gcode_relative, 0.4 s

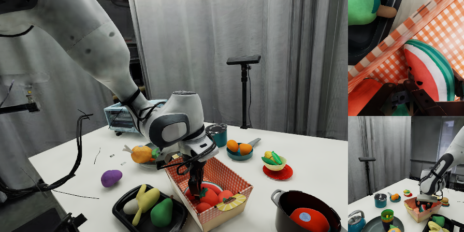R 543 -155 27, 0 1 -100, 90 44 1, 52. Camera 186 -465 464, 66 68 -31, 67 -72 -16

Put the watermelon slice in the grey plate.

G91 G1 X15.8 Y13.8 Z68.3 A0.0 B0.0 C0.0 S12.2
